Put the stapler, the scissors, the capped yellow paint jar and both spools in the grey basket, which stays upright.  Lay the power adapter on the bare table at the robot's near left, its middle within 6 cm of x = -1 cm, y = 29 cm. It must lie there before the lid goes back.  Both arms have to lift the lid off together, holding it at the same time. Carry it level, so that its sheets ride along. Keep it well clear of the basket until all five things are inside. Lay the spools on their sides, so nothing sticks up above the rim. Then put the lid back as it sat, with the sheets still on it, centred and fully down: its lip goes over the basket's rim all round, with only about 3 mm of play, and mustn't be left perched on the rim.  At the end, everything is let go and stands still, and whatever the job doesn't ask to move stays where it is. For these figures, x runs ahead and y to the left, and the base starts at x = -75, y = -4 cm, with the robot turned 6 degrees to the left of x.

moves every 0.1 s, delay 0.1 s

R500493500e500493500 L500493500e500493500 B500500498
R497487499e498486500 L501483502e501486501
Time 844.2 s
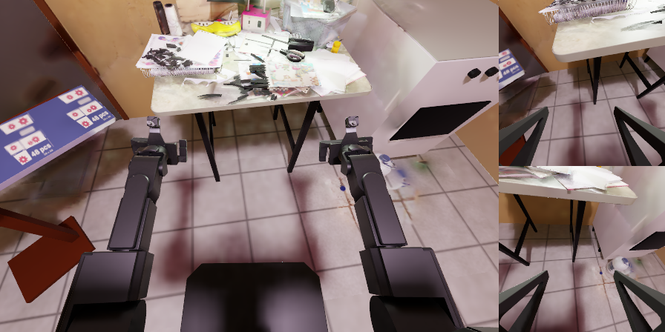C560 R574633351509554583599485499099e580608234 L436631350489552585599514504099e432608232

R497481499e499480500 L501476502e501479501
R498474500e499474500 L501471501e500474501
R499470500e499470500 L501467501e500469500
R499466500e499466500 L501464501e500466501
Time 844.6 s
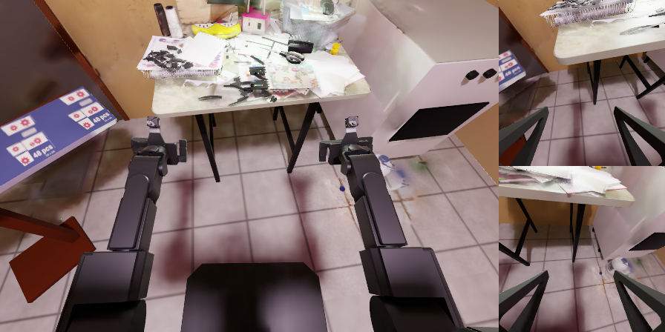C559 R575631352508555583599485500099e581607235 L437629351489552585599514505099e434606233

R499463500e499462500 L501460502e501462501
R499459501e499458500 L501455502e501458501
R500459501e498454500 L501454502e501454500
R500458501e498450499 L501454503e501450500
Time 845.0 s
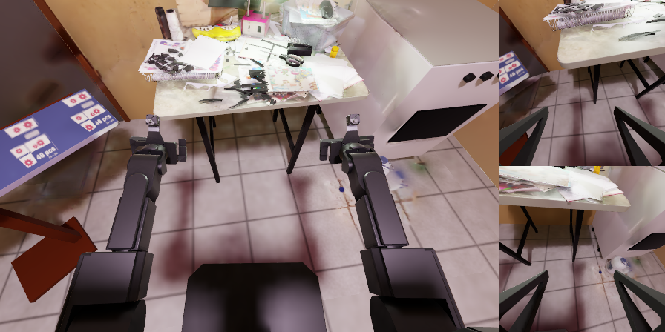C559 R571628352509556583599485499099e578606235 L433627351488553584599514505099e430606234

R499458501e497446499 L501455503e503446500
R499458502e496444499 L502455503e504444500
R499466502e495447499 L502461503e505447500
R499472502e494450499 L502467504e506450500
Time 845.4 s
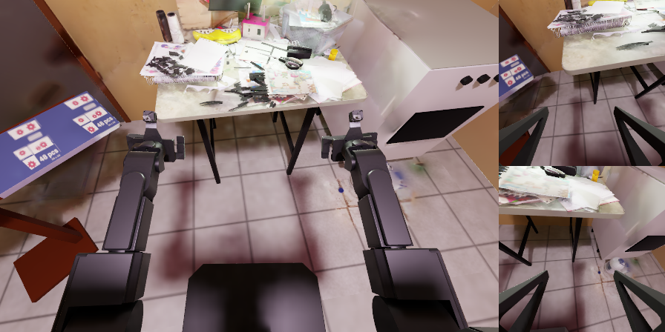C560 R572626348508555583599485500099e580607231 L433625346488553584599514505099e430607229

R499477502e494453499 L501472503e506453500
R499479501e494456499 L501476502e506456500
R500483500e494459499 L501479502e506459500
R499484500e494462499 L501483501e506462500
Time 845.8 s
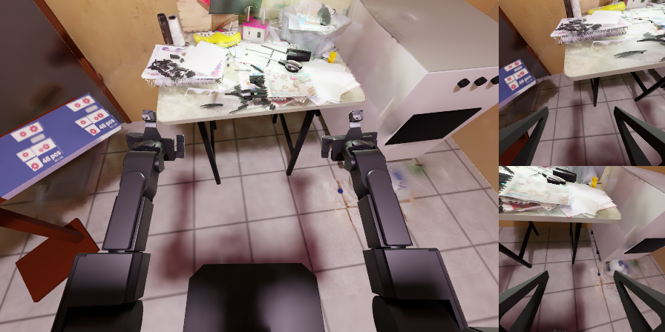C559 R571625348508554584599485500099e579606232 L433623347488551585599514505099e429605229

R499484500e495465499 L500483501e505465500
R499483500e496468499 L501482501e505468500
R499483500e496471499 L502482501e505471500
R498483500e496474499 L502483501e505474500
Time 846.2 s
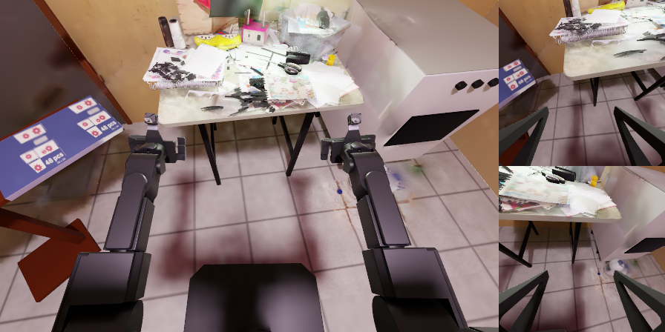C560 R574629351509554583599485499099e580607234 L436627351489552585599514504099e431606233

R498484500e496477499 L500483500e503477500
R500484500e498479499 L498483500e501479500
R500484500e499482499 L498483500e501482500
R501486500e500485499 L498486500e501485500
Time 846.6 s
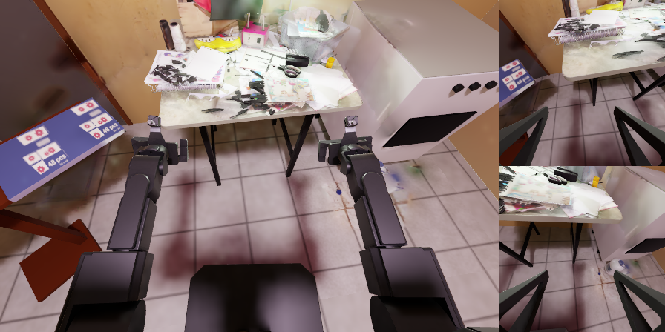C560 R573631350508555583599485501099e580607233 L436629348489552585599513504099e433607230

R501489500e500488499 L498489500e501488500
R501492500 L499492500e500491500
R501495500 L499495500
R501497500 L500497501
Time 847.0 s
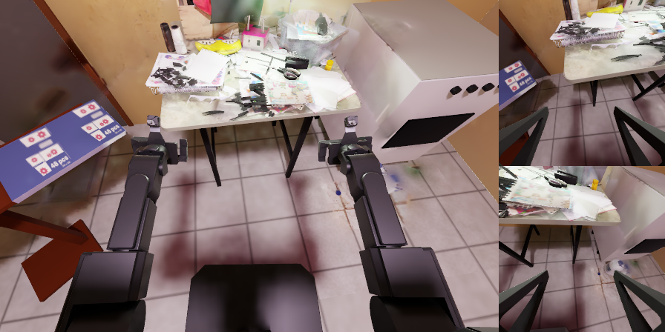C559 R574634349508555583599485501099e582610232 L438631348489552585599513504099e433609230

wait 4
Le485494502
Le472489506
L501499500500503502500e463485508
L498498501e464483511
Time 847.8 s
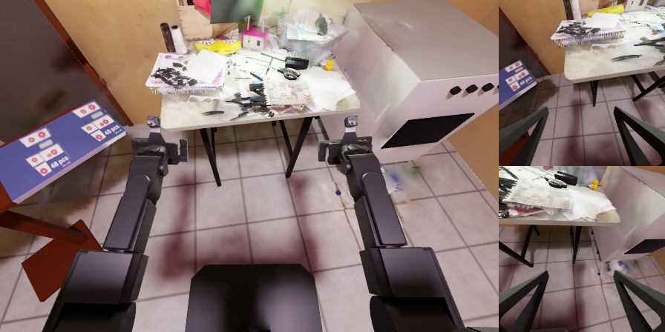C559 R574634349508555583599485501099e582610232 L438632348489552585599513505099e429607231

L501498501e464481515
Le462478517
L499501497e461476518
L498502497e462473520
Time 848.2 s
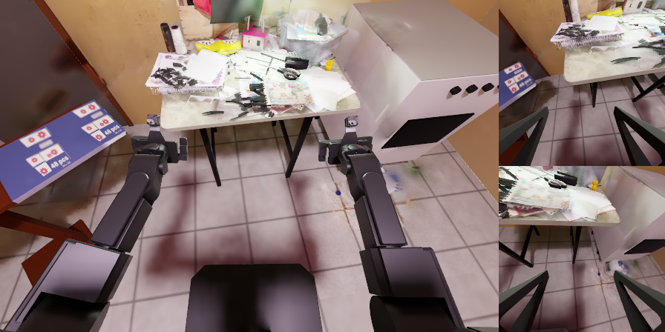C559 R575634349508555583599485501099e582610232 L438631349489551585599513504099e417601236

L498502497e465472523
L498500497e467470525
L497500496e469469526
L497501496e471468528
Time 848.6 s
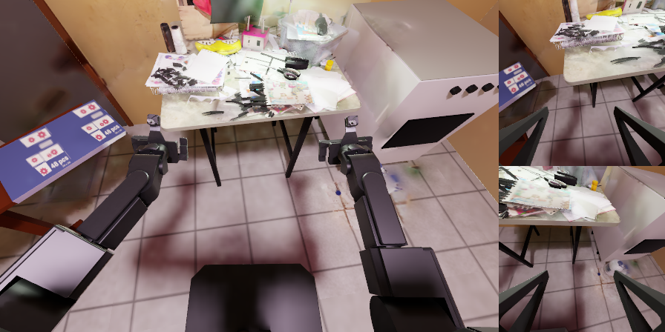C559 R575634349508555583599485501099e582610232 L438631349490551586599513504099e408594242

L496503496e474467530
L494503495e477466531
L493503495498498502500e480465531
L492503496498498502500e483464533
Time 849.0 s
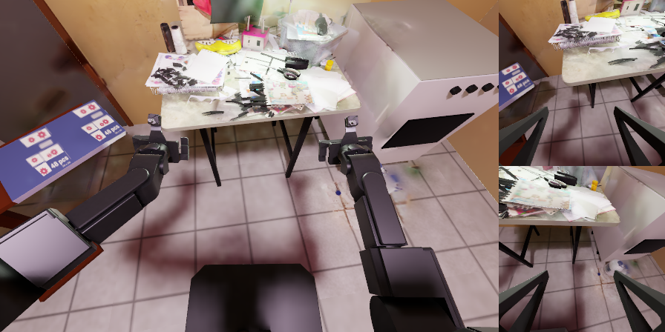C559 R575634349508555583599485501099e582610232 L439631349490551586599512504099e400585251

L494503496e486463534
L491502496499498503500e488463533
L490503495499498503500e491463533
L492504496498498502500
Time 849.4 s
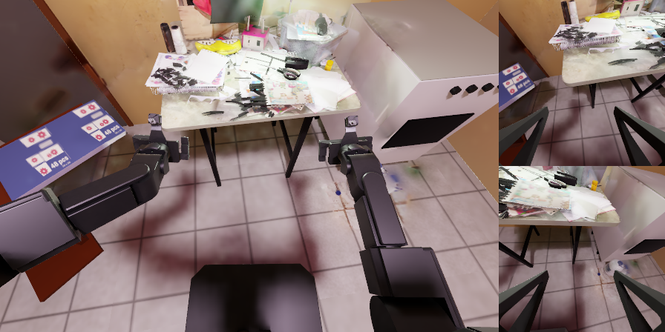C559 R575634349508555583599485501099e582610232 L440631349491550586599512504099e397576261

L491502496498499502500
L491503496
L492501497
L496500499
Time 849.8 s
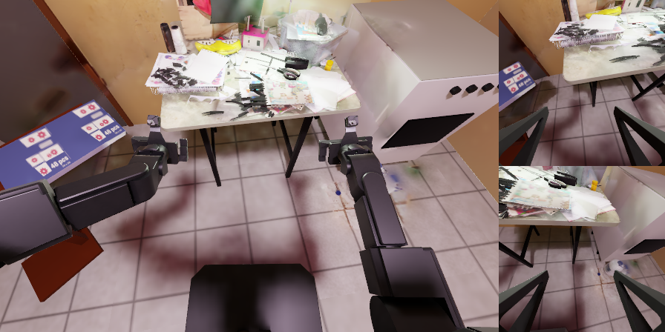C559 R575634349508555583599485501099e582610232 L437631348489551586599514504099e395571265

L500502498
L499502498
L498501499
L498499500
